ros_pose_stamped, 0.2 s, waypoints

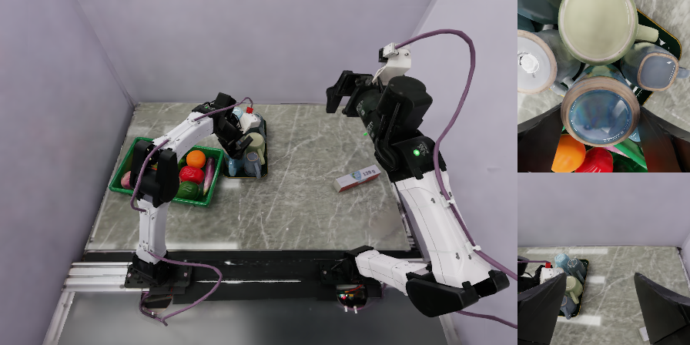R 352 -225 460, 99 10 -8, 9 -99 -12, 88. L 443 75 103, 26 -43 -86, -86 -51 0, 88. Camera -124 9 863, 51 -3 -86, -2 -100 2
right_pose: {position: {x: 0.3519, y: -0.2249, z: 0.4599}, orientation: {x: -0.735, y: 0.007, z: -0.674, w: 0.073}}
right_gripper: {position: 0.0882}
left_pose: {position: {x: 0.4433, y: 0.0751, z: 0.1033}, orientation: {x: 0.840, y: -0.476, z: 0.226, w: 0.129}}
left_gripper: {position: 0.0882}

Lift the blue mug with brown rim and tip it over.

right_pose: {position: {x: 0.3519, y: -0.2249, z: 0.4600}, orientation: {x: -0.735, y: 0.007, z: -0.674, w: 0.073}}
left_pose: {position: {x: 0.4438, y: 0.0729, z: 0.0973}, orientation: {x: 0.841, y: -0.471, z: 0.232, w: 0.129}}
